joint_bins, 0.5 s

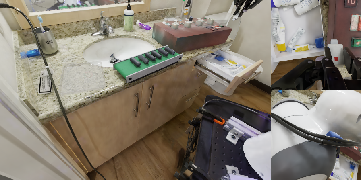R joints -53 27 -29 -90 18 113 40, 653 174 177, -3 6 -100, 61 79 3, 24. Camera -309 314 354, 65 30 -70, 45 -89 4

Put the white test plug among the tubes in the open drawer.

112 136 130 139 139 110 121 0
